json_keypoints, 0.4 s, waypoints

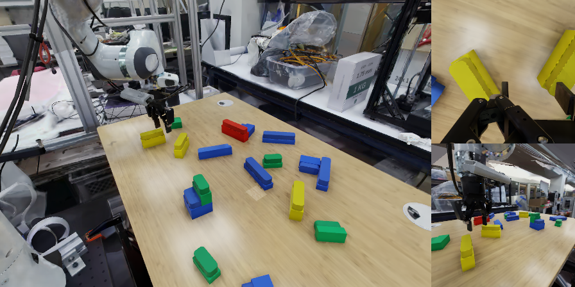R 449 369 88, 1 0 -100, -31 95 0, 60. Camera 224 -384 508, 44 71 -56, 83 -55 -5
{"arm": {"points": [448.4, 369.2, 208.0, 461.4, 330.9, 88.1, 436.7, 407.3, 87.9]}}

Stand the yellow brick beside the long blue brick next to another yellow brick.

{"arm": {"points": [479.8, 309.8, 220.4, 507.5, 282.0, 100.1, 450.3, 338.5, 100.7]}}
